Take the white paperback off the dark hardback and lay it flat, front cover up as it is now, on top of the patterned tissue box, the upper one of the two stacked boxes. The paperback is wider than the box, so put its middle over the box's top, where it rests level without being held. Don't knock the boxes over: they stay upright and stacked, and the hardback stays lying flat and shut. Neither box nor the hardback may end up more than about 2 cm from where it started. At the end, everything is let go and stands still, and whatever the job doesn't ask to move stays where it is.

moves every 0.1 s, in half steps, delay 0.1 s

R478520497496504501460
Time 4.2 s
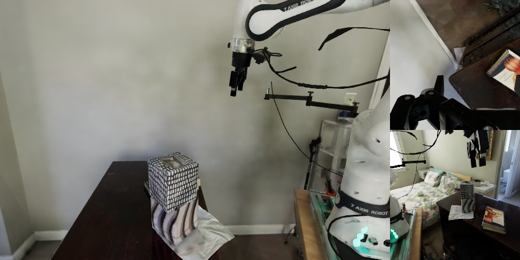C516 R545523466501597523452521415088e637454374

R454538492491508504460
R446544490488510504460
R428554491486512505460
R420558492486514505460
R411558494485514506460
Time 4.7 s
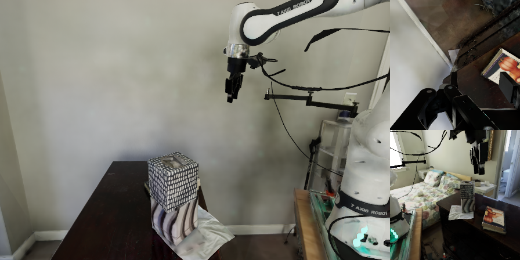C516 R540530464501598518448516416052e633453377

R427540499489512506460
R426540500489512506463
R423542500488512507473
R412548495486514508482
R427536499489512506492
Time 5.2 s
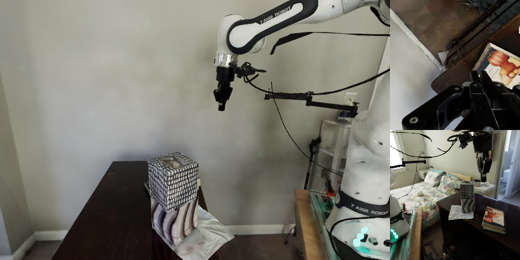C516 R528540462499599511442508419004e623453383

R424542499488512504500
R420544499486514505500
R410552497485514506500
R427540499489512506500
R423544500488512507500
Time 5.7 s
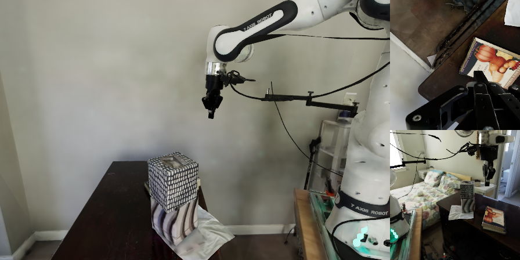C516 R516550459497600502436500423000e613455389

R419546498488514507500
R410550497486516508500
R427538499489512506500
R424542499488512504500
R419546498486512505500
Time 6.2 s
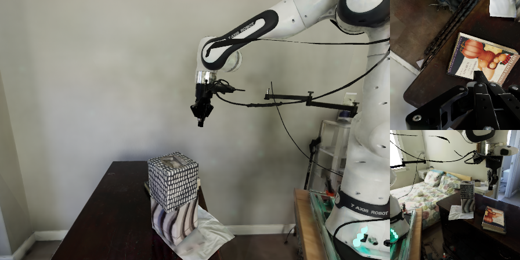C516 R506559458494600495431493428000e603458394

R409552495485514506500
R426542500489512506500
R423546500489512506500
R417548499488514507500
R408552496486516508500
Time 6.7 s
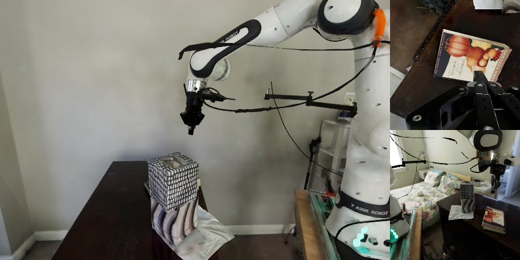C516 R496567456492599489427486433000e594462398

R424540499489512506500
R423546500488512507500
R417548499488514507500
R409554498486516508500
R424542502489512506500
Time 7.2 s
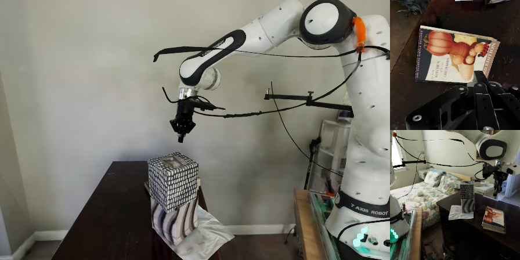C516 R485576454488598482423479439000e586468402

R421546501488512507500
R418546501488514507500
R418546501486514508500
R424542502488514507500
R431538504489512506500
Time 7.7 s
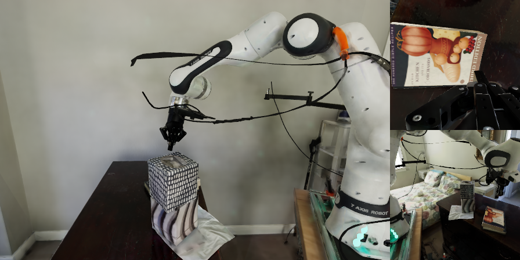C516 R474585452484596476420473446000e578476406

R439530505489510506500
R445522506492510506500
R452518506492508506500
R459512505494508505500
R461510504494508505500
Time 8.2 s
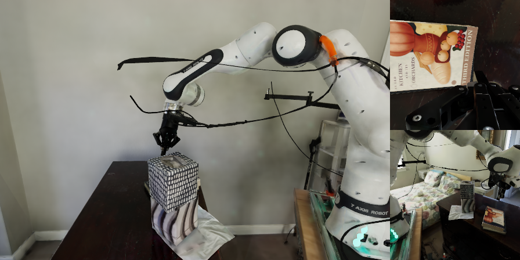C516 R467590451482594472419470450000e572482409

R464510505494506505500
R464510505494506505500
R465510503494506505500
R471508504495506504500
R476504505495506504500
